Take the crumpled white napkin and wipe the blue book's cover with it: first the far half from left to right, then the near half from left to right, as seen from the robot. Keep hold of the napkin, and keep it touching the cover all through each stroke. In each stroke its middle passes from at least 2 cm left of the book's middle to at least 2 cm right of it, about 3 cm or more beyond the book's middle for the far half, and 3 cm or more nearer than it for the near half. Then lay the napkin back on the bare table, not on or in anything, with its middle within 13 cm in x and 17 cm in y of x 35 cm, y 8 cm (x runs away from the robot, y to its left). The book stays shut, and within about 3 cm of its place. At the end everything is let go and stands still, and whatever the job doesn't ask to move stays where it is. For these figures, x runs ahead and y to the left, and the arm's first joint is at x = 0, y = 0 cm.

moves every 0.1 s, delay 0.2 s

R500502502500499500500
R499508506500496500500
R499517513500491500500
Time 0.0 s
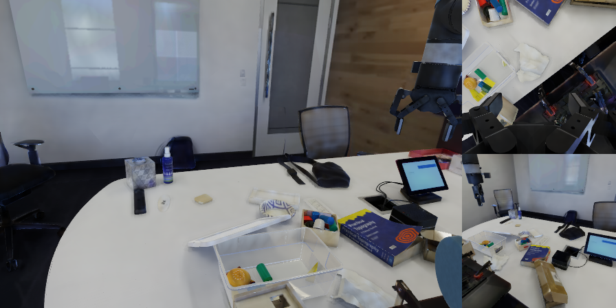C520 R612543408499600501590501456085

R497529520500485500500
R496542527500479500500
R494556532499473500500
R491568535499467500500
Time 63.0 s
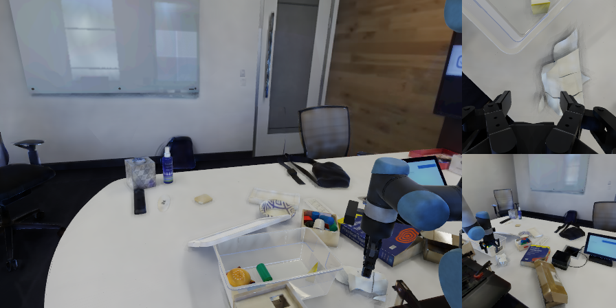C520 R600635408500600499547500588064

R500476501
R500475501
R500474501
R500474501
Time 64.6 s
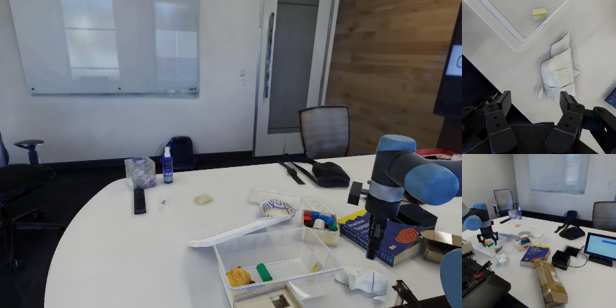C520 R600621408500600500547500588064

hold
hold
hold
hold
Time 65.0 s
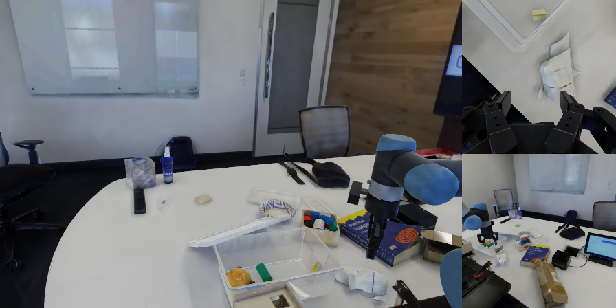C520 R600621408500600500547500588064

hold
hold
hold
hold
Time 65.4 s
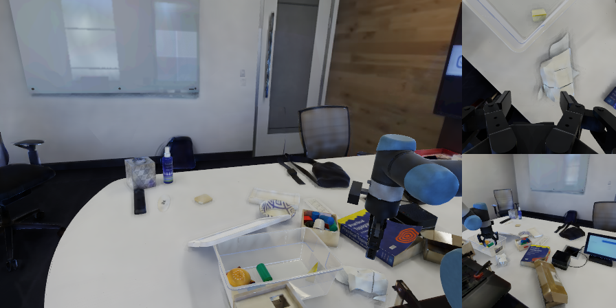C520 R600621408500600500547500588064

done
